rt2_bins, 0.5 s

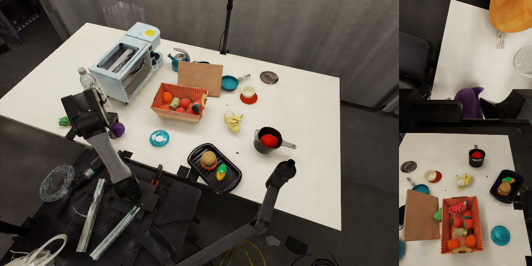R 252 247 34, -6 10 -99, 95 32 -3, 74. Camera -144 -339 918, 51 19 -84, 34 -94 0

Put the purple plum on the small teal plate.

0 127 127 127 127 129 129 17
